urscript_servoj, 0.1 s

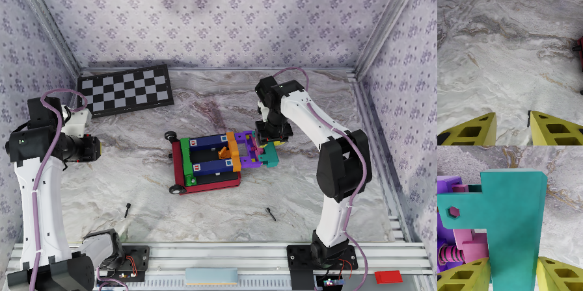R joints 22 109 92 -73 -2 12, 330 -164 111, 0 3 -100, 16 -99 -3, 35. L joints 12 62 77 -77 6 11, 227 339 255, 46 0 -89, 2 -100 1, 24. Camera -170 -2 953, 50 0 -86, 0 -100 0
servoj([0.3833, 1.9020, 1.6077, -1.2672, -0.0372, 0.2142]) # right
rq_move(160) # right
servoj([0.2146, 1.0888, 1.3427, -1.3482, 0.1107, 0.1892]) # left
rq_move(190) # left

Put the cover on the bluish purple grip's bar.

servoj([0.4000, 1.9074, 1.6149, -1.2707, -0.0367, 0.2333]) # right
rq_move(196) # right
rq_move(189) # left
